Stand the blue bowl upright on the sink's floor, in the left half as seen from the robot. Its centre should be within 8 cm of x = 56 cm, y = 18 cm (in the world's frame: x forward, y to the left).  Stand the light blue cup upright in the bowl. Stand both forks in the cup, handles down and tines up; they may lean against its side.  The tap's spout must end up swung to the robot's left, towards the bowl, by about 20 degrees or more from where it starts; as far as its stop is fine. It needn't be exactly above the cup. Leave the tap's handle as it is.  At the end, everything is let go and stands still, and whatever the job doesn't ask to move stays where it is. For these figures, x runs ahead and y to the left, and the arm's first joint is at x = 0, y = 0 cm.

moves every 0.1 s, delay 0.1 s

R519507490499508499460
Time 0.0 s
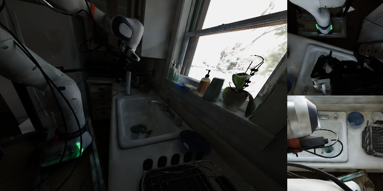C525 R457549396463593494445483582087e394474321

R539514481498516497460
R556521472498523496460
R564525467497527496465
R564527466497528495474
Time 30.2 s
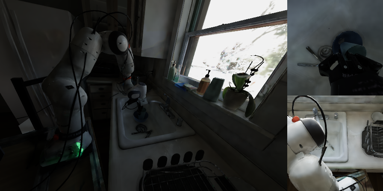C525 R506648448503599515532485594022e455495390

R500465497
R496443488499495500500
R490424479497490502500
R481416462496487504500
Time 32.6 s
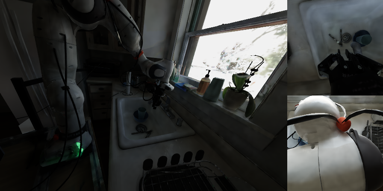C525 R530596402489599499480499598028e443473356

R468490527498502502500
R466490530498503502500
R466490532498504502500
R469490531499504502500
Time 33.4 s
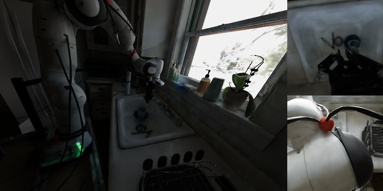C525 R517596423488599499479499598028e441473360

R491492505498504502500
R493493499497504502500
R493493496497504502500
R493493495497503502500
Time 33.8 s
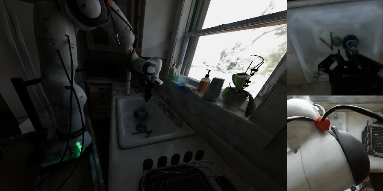C525 R516596426489599499479498598028e441473361

R493493495497503502500
R494493496498502501500
R496494496
R498495496
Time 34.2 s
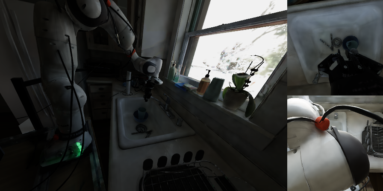C525 R515595426487599498481500598028e441473361

R499496496
R500497496
R500499496
R499500497
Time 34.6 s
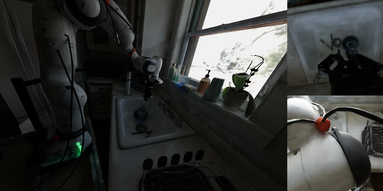C525 R514594425487599498482500598028e440473361

R499501498
R498502498
R498502498
R499501499
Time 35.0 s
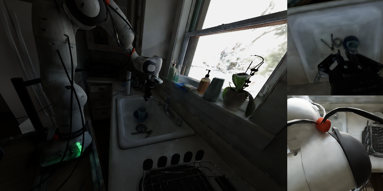C525 R515593425487599497482500598028e440473360

hold
hold
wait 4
R503501478498496495506
R506500454495492491506
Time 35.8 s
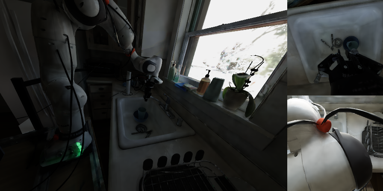C525 R514594424487599497481501598028e440472360

R507515444493487487500
R505529444492485485500
R502550457492483486500
R501565468492482488500
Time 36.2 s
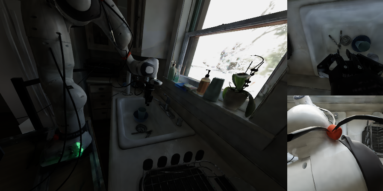C525 R518598409502599486470513594034e437471356

R503574480492482492500
R507580487493483494500
R513583493494483498500
R516586495495483501500
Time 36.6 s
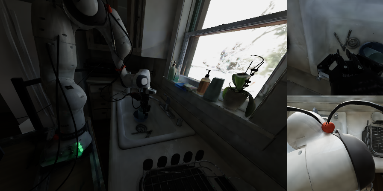C525 R516618402514597480454524586034e442474361

R520586496496482505500
R525586496496480508500
R528578498497479513500
R528573500499479517500
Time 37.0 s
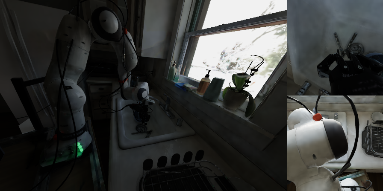C525 R517638399514597479441525577034e453482373

R525561502500481520500
R522552502501482522500
R516542503500484524500
R512535505500485526500
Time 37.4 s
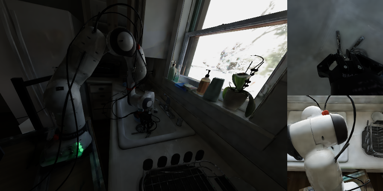C525 R523656397501597478422514561034e470496376

R508525508501490519500
R506518509502494513500
R502514508502497508500
R499510507501499506500
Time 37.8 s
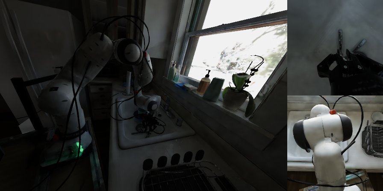C525 R525661397489596476415503552034e478503373

R499508506501500505500
R499507505501500505500
R500506503501500504500
R501505501
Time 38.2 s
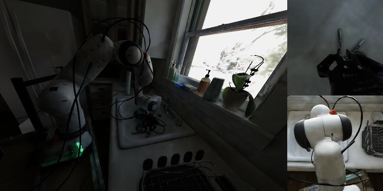C525 R525662398486596476414501551034e479504373

R501504500
hold
hold
hold
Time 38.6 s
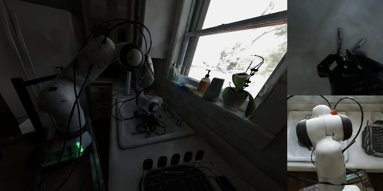C525 R525664399484596476414498551034e480506373

R499498500
R499498500
R500498499
R500498499
R500498499
R500498499
R500498499
R500498499
R500498499
R500498499
R499498499
R499498499
hold
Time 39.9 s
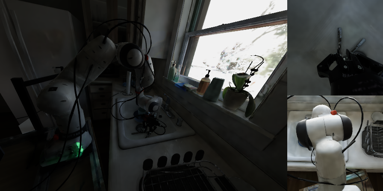C525 R525664399484596477414498551034e480506373

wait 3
R501510498
R503520496500499500500
R504525497
R505529499
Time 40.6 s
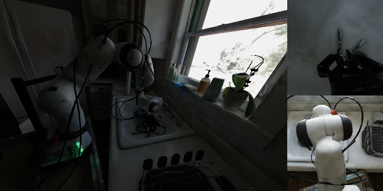C525 R525665398483596476414498551034e481506373

R507528502
R510526505502498498500
R511524506502498497500
R511523506502498497500
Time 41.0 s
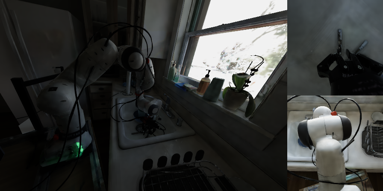C525 R524669396482595475414497552034e482509374

R510522506502498497500
R510521506501498497500
R510521506501498497500
R511520506501498497500
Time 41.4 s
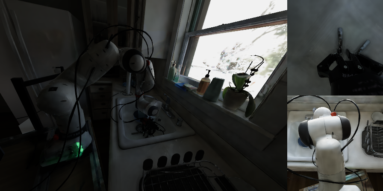C525 R523672397482595476414497552034e483511374

R511518506501498497466
R511517505501498497466
R510515505502499497469
R510513505502498498478e505512503
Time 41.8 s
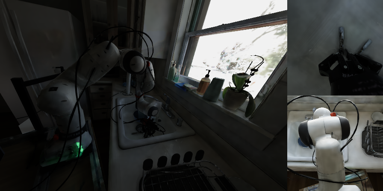C525 R524673397482595475414497551018e483513375

R510512505502498498486
R510511505502498498486
R508500504502498498486
R506489503502498498490
R505474503502498498490
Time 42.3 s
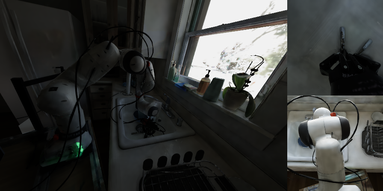C525 R524673397482595475414497551014e483512375

R504461502
R501467501
R498477500
R495489500
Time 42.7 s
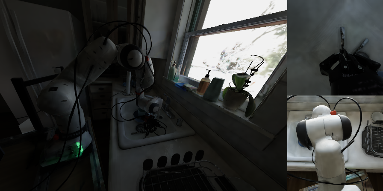C525 R527665397485596476414499551014e481507374

R494498500
R495501501
R498501502
R501501502
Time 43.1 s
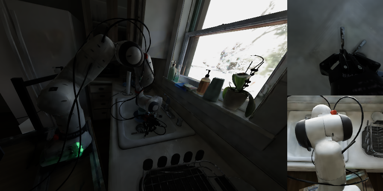C525 R525663397484596476413499550013e479505373

R502500502
R502500501
R503500501
R503500501
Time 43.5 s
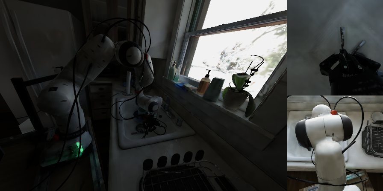C525 R525663397484596476413498550013e480505373

R502500501
R502500501
R502500502
R502501501
R502501501
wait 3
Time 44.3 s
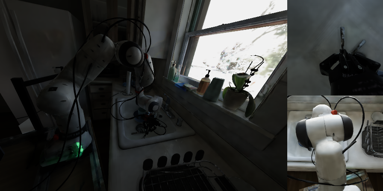C525 R525662397484596477413498550013e479503372

hold
R492480500500504497490
R484458500500507494490
R473439504501510491490
R461427507501511489490
R451425514501512487490
R445429519501513486490
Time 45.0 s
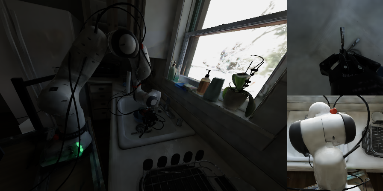C525 R522649400490597479418503556013e470493370

R444436527501513485490
R446441531502513483490
R454447538503513480490
R461451542503513478490
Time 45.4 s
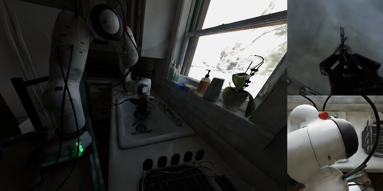C525 R509633409499598482425511565013e454480367

R472457545505513477490
R480461548506513477490
R492467547507513476490
R500471547508513476490
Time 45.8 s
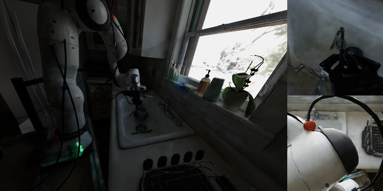C525 R499618427521597486439524575013e440474365

R510474546509513476490
R518476545509513477490
R525480542509513477490
R530484540509513477490
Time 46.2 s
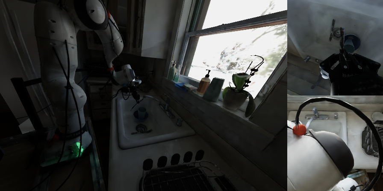C525 R500610441541591493454527585013e436473366

R534490537510513477490
R536494535511512477490
R537499531513512477490
R537502528514511478490
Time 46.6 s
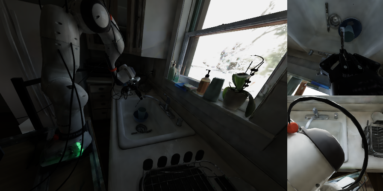C525 R506605450557582497468525591013e437475370

R532510521517510479490
R528517516518509480490
R518527510515506485490
R510534507511504489490
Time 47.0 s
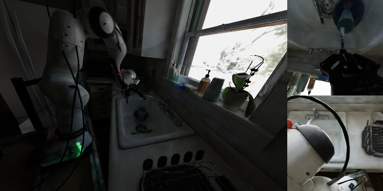C525 R515606456571570503482514597013e440479376

R505538507506502493490
R503539507503501494490
R502538508502500495490
R502537508501500496490
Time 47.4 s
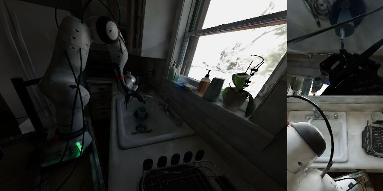C525 R516618455576565506486507599013e443484384

R502536507501500496490
R503535507501499496490
R503531507501499496490
R503528507501499496490
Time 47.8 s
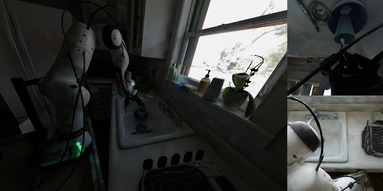C525 R515629455576565505487507599013e446490390

R503525507501499496490
R502523507501499496490
R501523507501499496490
R501523507501499496490
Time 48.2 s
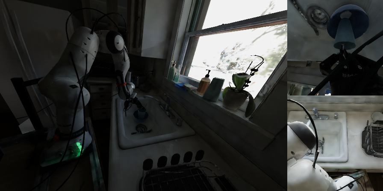C525 R515636455576565505488507599013e447494394

R501517507501498496490
R502511507501498496490
R503506507501498496490
R503502506501498497490
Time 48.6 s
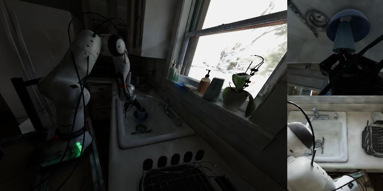C525 R514641455576565505488507599013e448497397

R503501506501498497490
R502501505501499497490
R502501504501499497490
R501502503
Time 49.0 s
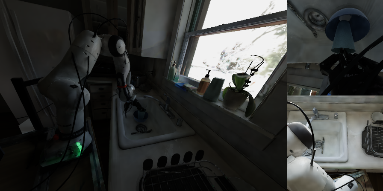C525 R515641457577564506487506599013e448498397

R500502501
hold
hold
R502499499
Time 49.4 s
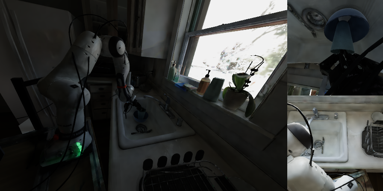C525 R515642457578562507486506599013e448499399

hold
hold
hold
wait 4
R498499500500500500514
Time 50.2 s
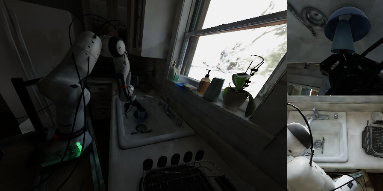C525 R515641457578562507487506599013e448499399

R498498500500500500514
R498498500500500500514
R499498499500500500507
R494485498
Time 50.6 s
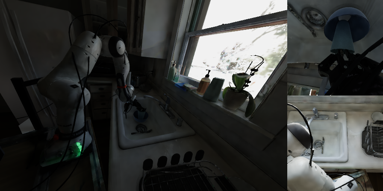C525 R515641457578562507486506599028e448499398

R489473497
R486466496499502505500
R483463493497503509500
R481471484495505517500
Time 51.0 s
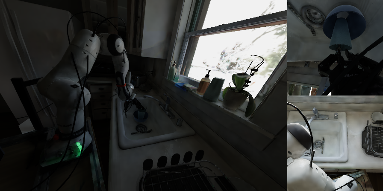C525 R514636459578563507487505599027e446496396

R480480476493506522500
R479489463491507526506
R478495454490507527507
R476500445490506527500
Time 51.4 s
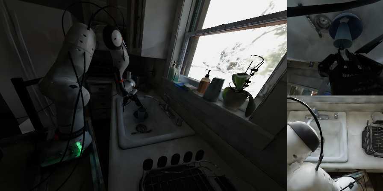C525 R510631453565576497493510599032e446489389

R473502440490506527500
R472505434491505527500
R472506432492505527500
R474508430493503527500
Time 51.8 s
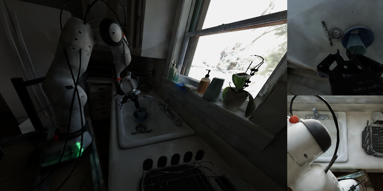C525 R505633436544588482497521598034e449485381

R477509429494502528500
R482512433497500528500
R487514438500499528500
R495518450504497528500
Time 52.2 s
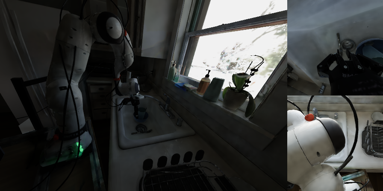C525 R500638415518594473493529595034e453482373

R502521461507496527500
R510526478511495526500
R515531491513494525500
R523535507516494524500
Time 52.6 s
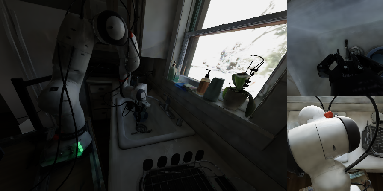C525 R502643400493597476483523596034e462485366

R527538517517494524500
R529540525518494524500
R531542531519495524500
R528538532518496521500
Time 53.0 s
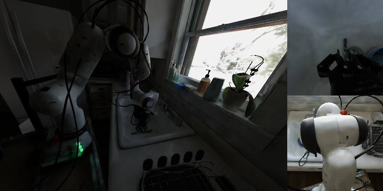C525 R509653401474596488473504596034e476495361

R524535532516497519500
R516523526512499513500
R509512520508500509500
R504503515505501506500
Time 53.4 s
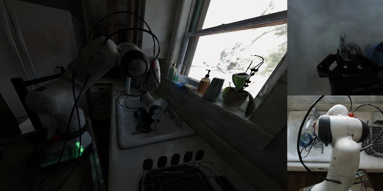C525 R515663407460592498469489595034e488509357

R501497511504501505500
R500494509503501504500
R500494507503501504500
R501496505503501503500
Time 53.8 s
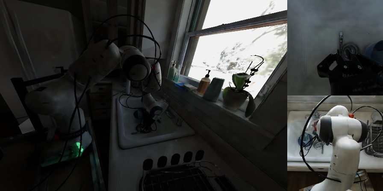C525 R516664409458591499470487594034e490512357

R501498502
hold
R499502500
R499502500
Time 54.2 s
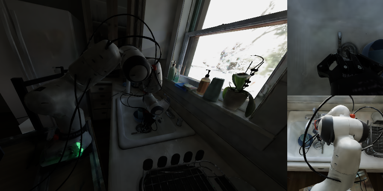C525 R516662410456590502471484594034e490512356

hold
hold
hold
hold
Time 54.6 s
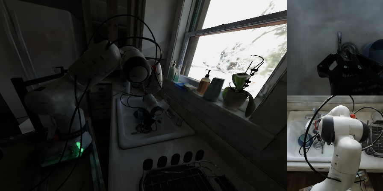C525 R516663410456590502471483594034e491513356

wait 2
R502509503
R504520506499501499500
R504525506
R503528505
R504525503
R505522501
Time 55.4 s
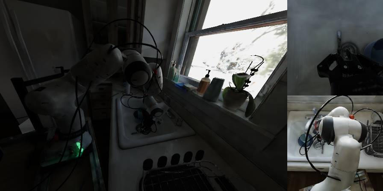C525 R515667412454589502472483594034e492517357

R506519500499501497500
R507517500499501497500
R506516500499500497500
R506515500499500497500
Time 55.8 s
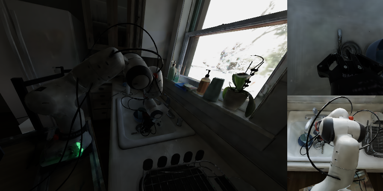C525 R515671412453588503473482595034e493520357

R506515500499500496500
R506515499499500496500
R505513499499499496466
R505513499499499496466
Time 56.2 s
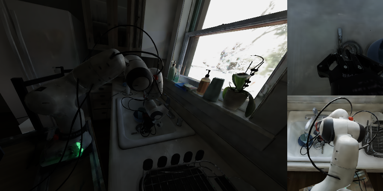C525 R515673412453588503473482595033e494522357

R505513499499499496469
R504513499499499497478
R504511499499499497487
R504506498499499497491e499501506
